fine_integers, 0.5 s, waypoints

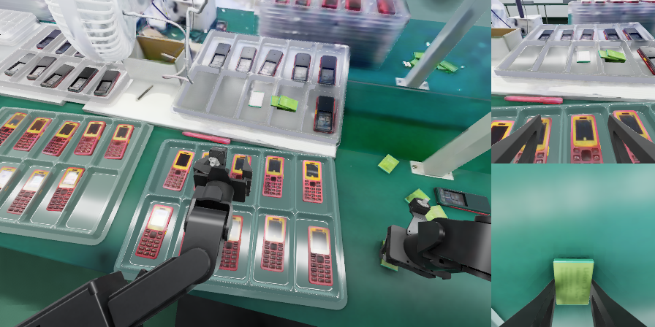R 280 -297 12, 0 0 -100, -37 -93 0, 34. L 474 60 109, 95 -16 -26, -17 -99 0, 70. Base. Camera 217 26 529, 50 0 -86, 0 -100 0
27982,-29680,1221,30844,-5895,26,3388,47389,6005,10922,24038,-2047,18494,6968,0,0,0

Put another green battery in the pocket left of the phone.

27682,-29903,1425,30679,-6018,-142,0,47409,6007,10876,24031,-2054,18515,6998,0,0,7
